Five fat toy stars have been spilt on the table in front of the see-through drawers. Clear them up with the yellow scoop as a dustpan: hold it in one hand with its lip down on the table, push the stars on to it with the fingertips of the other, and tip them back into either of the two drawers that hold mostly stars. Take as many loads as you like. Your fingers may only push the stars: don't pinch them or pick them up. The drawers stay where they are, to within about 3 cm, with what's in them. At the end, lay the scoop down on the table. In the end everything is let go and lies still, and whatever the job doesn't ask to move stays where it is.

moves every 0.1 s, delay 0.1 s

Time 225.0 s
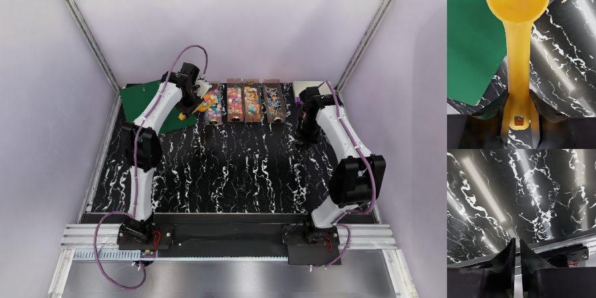C559 R569697370505599514594500465005 L459700415498592538574527438022

L496495497509494530490
L496497498509494532490
L497498500509495533490
L498497499509496534490
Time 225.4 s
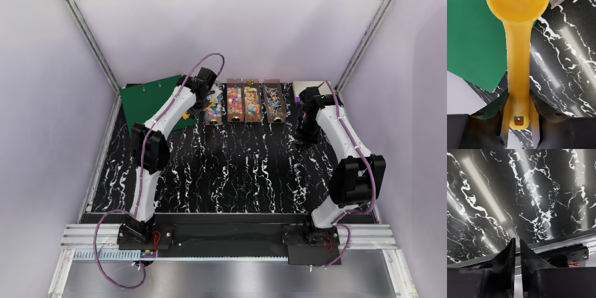C559 R569697370505599514594500465005 L461699415480587545566546441022

L497495499509497534490
L496491500509497534490
L495489501509498534490
L496488501509499534490
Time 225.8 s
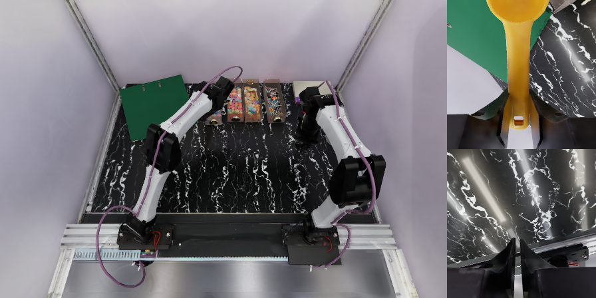C559 R569697370505599514594500465005 L465699416460576552551565444022

L496489500508501534490
L497488501508502535490
L498486502507504534490
L500484504507505534490
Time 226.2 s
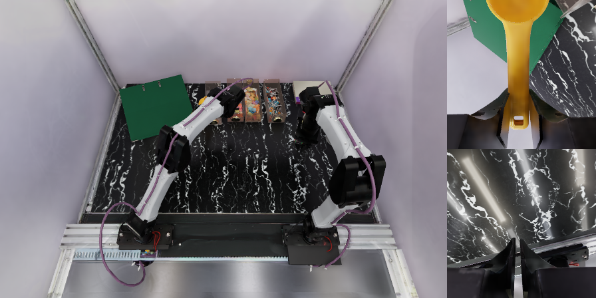C559 R569697370505599514594500465005 L467699418446562557533578447022

L501483504506505533490
L503482506506506532490
L505483507506506531490
L507483507505506530490
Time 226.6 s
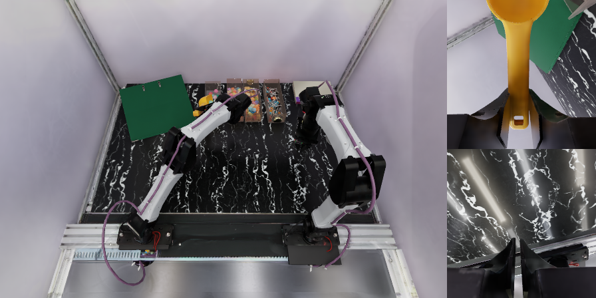C559 R569697370505599514594500465005 L468698420437546563509585447022

L508485506504506529490
L508488506502506528490
L509489505501506527490
L509490504501505526490
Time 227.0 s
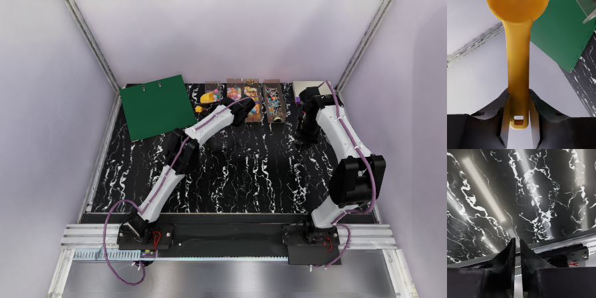C559 R569697370505599514594500465005 L470695423435535567492585448022

L509488504500505524490
L509486503500504522490
L508485502500503521490
L508483501500503520490
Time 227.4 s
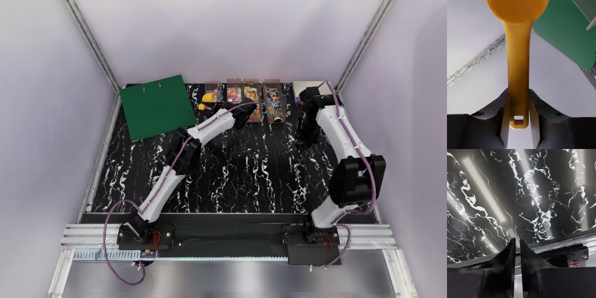C559 R569697370505599514594500465005 L473695426436528571475581446022

L507485500499502519490
L506485499498501518490
L506481498499500515490
L506482499499499515490
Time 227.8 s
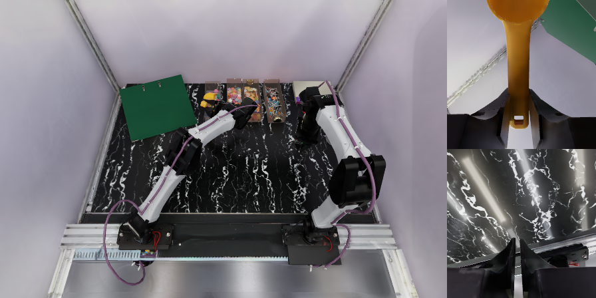C559 R569697370505599513594500465005 L475694428436525573466576444022

L506485498499499514490
L505491497497499516490
L502496494496498516490
L502496493498498514490
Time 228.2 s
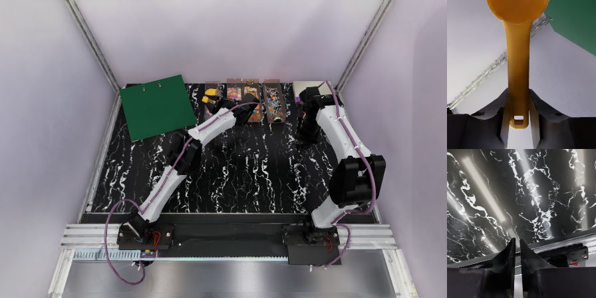C559 R569697370505599513594500465005 L477690430437524574463574444022

L500496492499498512490
L499495490500498512490
L499496490501497511490
L499495490501497510490
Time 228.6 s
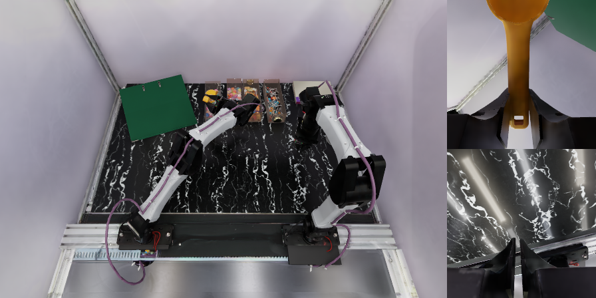C559 R569697370505599513594500465005 L477691431436524573460571442022

L500492491503497508490
L499493493503498506490
L499495496503498504490
L497499499502498502490
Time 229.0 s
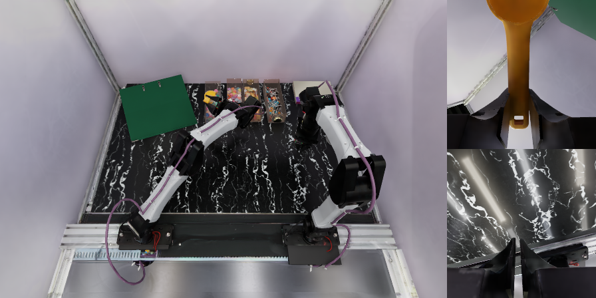C559 R569697370505599513594500465005 L477690428434519573455568442022

L498498500
hold
hold
L499502501
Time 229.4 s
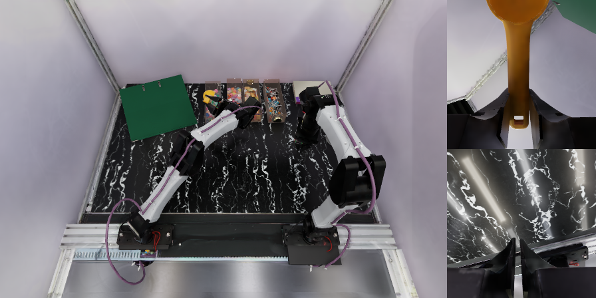C559 R569697370505599513594500465005 L477688428433517572455569443022

L499502501
L499502501
L500502501
hold
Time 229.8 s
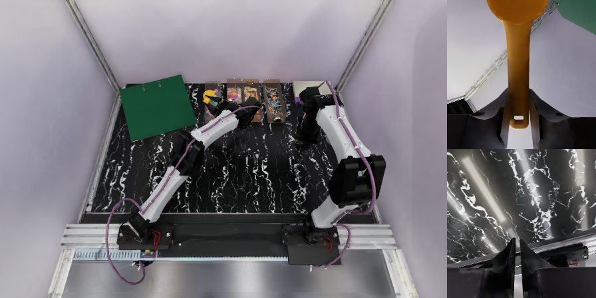C559 R569697370505599513594500465005 L477689428433517572455569443022

hold
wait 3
L498499498501500498490
L496498496502500496490
L492497489506498491490
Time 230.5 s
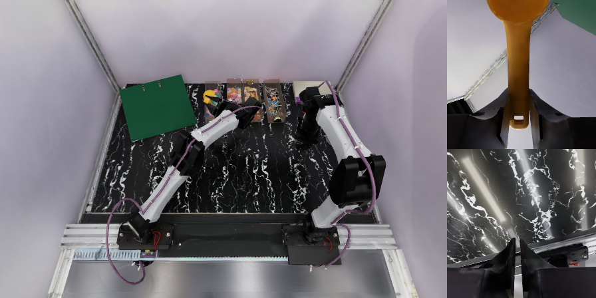C559 R569697370505599513594500465005 L477690428433517572456569443022

L488495483510497486490
L482485476514493476490
L477480471514490469490
L473476466512486459490
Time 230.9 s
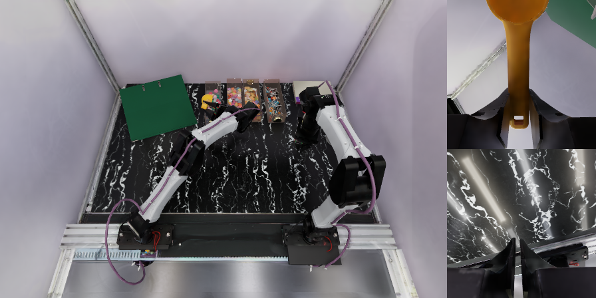C559 R569697370505599513594500465005 L474694424431519570465575445022

L469477462508483451490
L467479460501481444490
L466479460496480439490
L467490454492483432490
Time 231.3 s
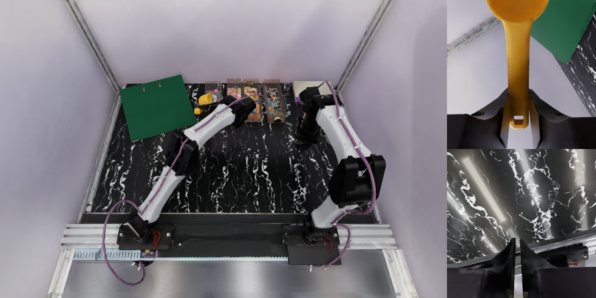C559 R569697370505599513594500465005 L466689415437547561514585449022

L472506446489488428490
L486532431491497424490
L506545430499503419490
L527564439507510422490
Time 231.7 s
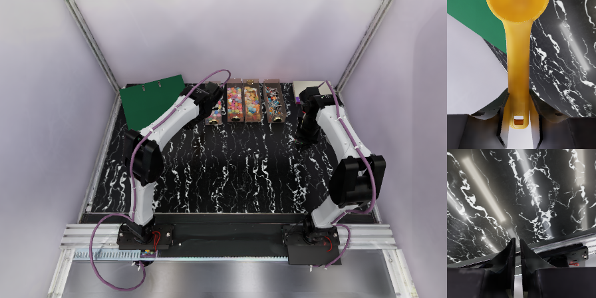C559 R569697370505599513594500465005 L451693394462581545560558445022

L542571455514514425490
L551569479518516435490
L551563492519517443490
L546541506519515457490
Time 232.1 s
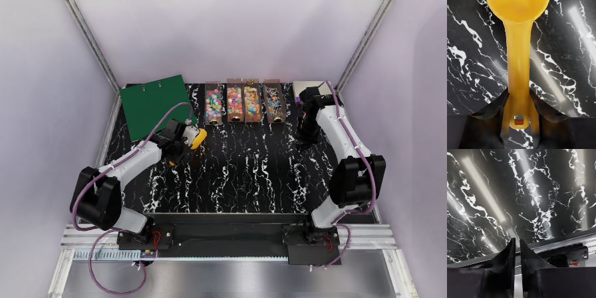C559 R569697370505599513594500465005 L451720371513589545582516444022

L540519516519512468490
L535499521517510478490
L528496518513508484490
L520498512510507489490
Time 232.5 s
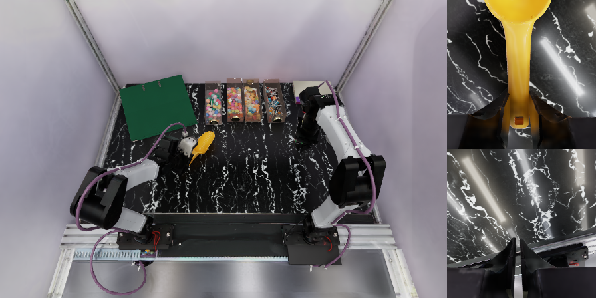C559 R569697370505599513594500465005 L457732372536578551580502441022

L515501506507506491490
L512503503505505492490
L511503502505505493490
L511501501505505493490
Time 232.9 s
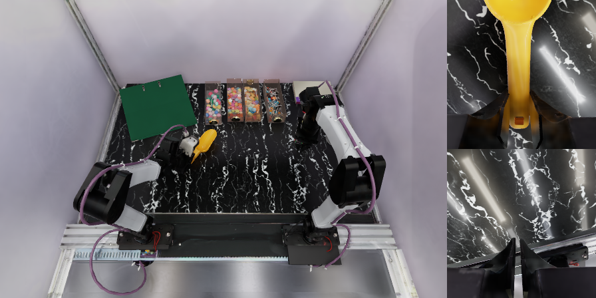C559 R569697370505599513594500465005 L459734374539575554580502440022

L510499501504505493490
L509499499503505494490
L509499498503505494490
L508499497502505495490
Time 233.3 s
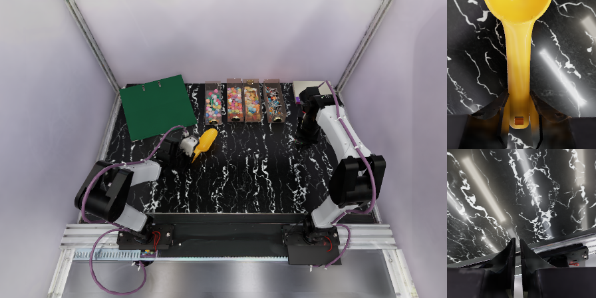C559 R569697370505599513594500465005 L460734375540574555580502440022

L508499497502505495490
L507499497502504496490
L506500497501504497490
L504500497501503498490
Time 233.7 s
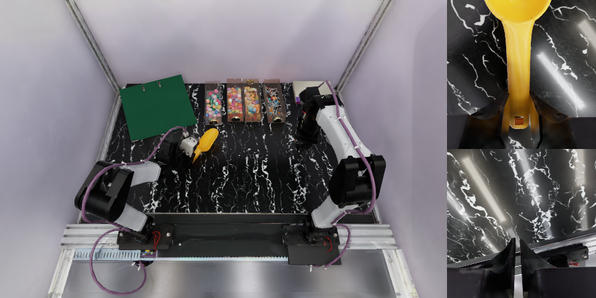C559 R569697370505599513594500465005 L461733375543571556579501438022

L503500497
L501500498
hold
hold
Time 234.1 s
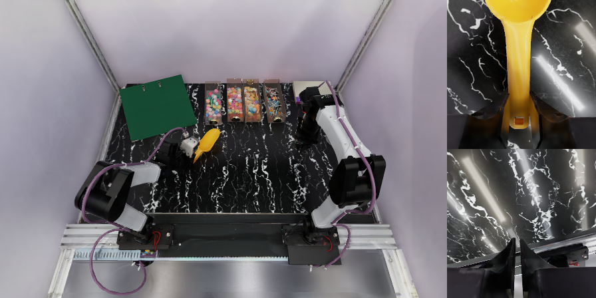C559 R569697370505599513594500465005 L462733375546570555577500437022

hold
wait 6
L499501499499500501534
L499501499499500501534
L499501499499500501531
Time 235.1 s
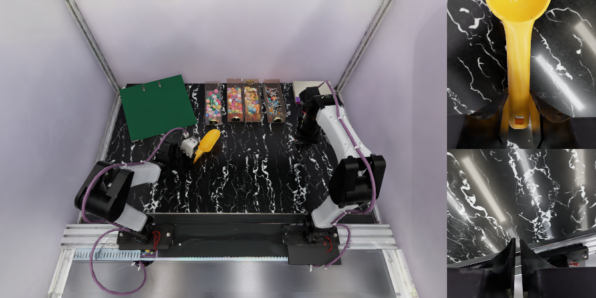C559 R569697370505599513594500465005 L462734374546570555577499436038

L499499502
L499499502
L499499502
L500499502
L500492502
L500486502
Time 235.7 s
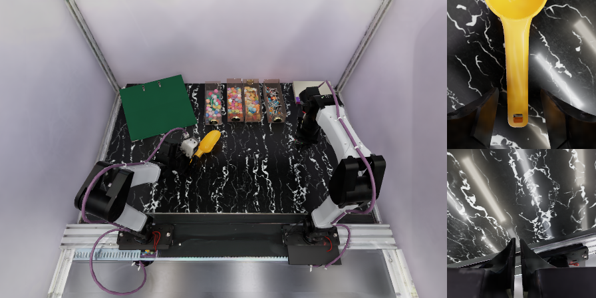C559 R569697370505599513594500465005 L462734373546571554577499436055

L499472502
L500458505
L499445506504499499500
L497441503503499499500
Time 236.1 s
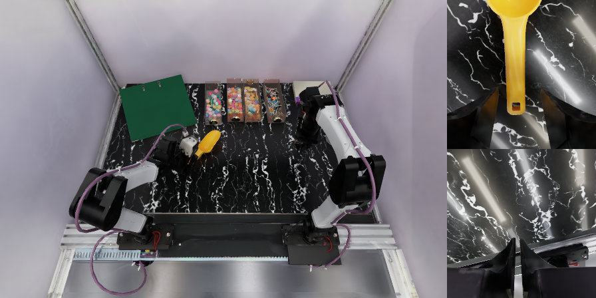C559 R569697370505599513594500465005 L462727372545572553577498436055

L493450496
L490458491
L489474489
L491484489
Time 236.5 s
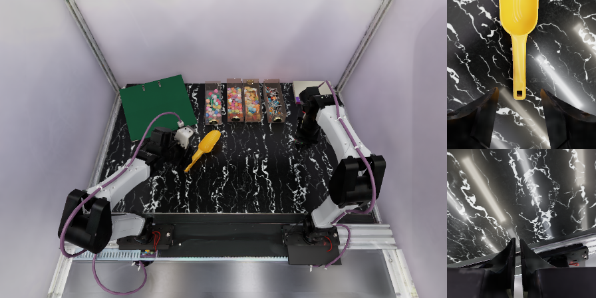C559 R569697370505599513594500465005 L459711371545570555578500437055

L495491493
L498493498
L501492503502501498500
L503491505503501497500
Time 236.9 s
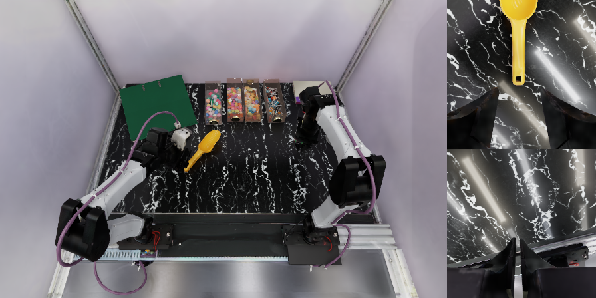C559 R569697370505599513594500465005 L457711368543573553578499437055

L504490507504501497500
L504490507504501497500
L503491507504501498500
L503491507504500498500
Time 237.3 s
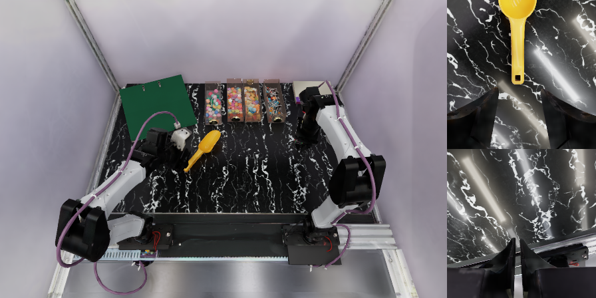C559 R569697370505599513594500465005 L457711368544573552578498437055

L503492507504500498500
L503492507504500498500
L502494506503500499500
L501497504
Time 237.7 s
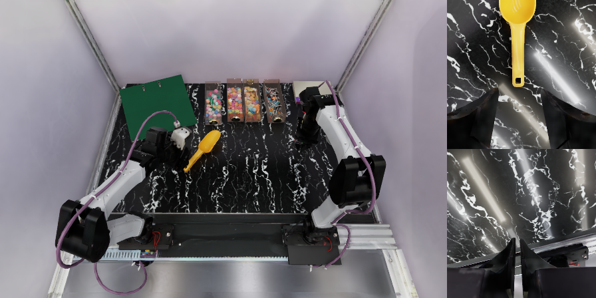C559 R569697370505599513594500465005 L458709369545571554577499436055

hold
hold
L499502499
L499502499
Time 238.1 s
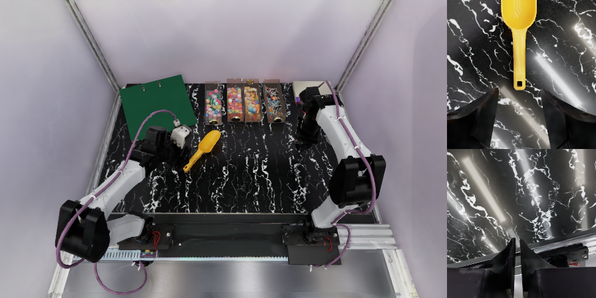C559 R569697370505599513594500465005 L458708370546570555577500436055

L499502499
L499502499
L499502499
L499502499
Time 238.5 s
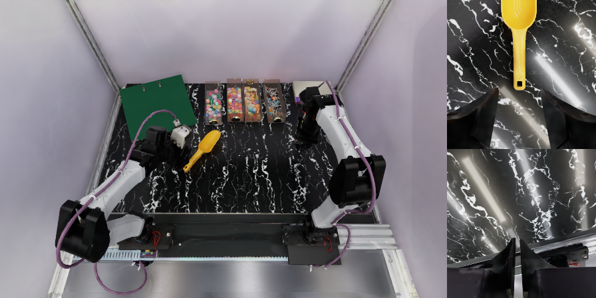C559 R569697370505599513594500465005 L458708370546570555577500436055

L499502499
L499502499
L499502499
L499502499
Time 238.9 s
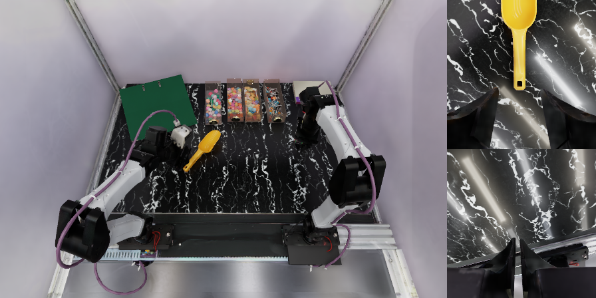C559 R569697370505599513594500465005 L458708370546570555577500436055

L499502499
L500502499
L499502499
L499502499
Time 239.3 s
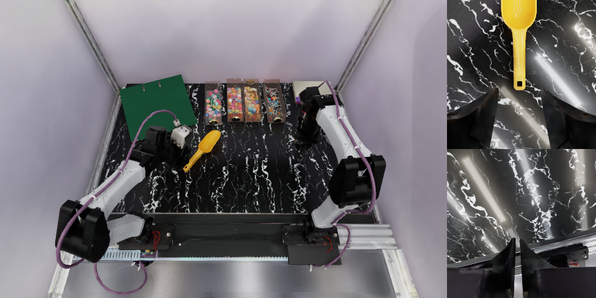C559 R569697370505599513594500465005 L458708370546570555577500436055

L499502499
L500502499
L500502499
L500502499
done
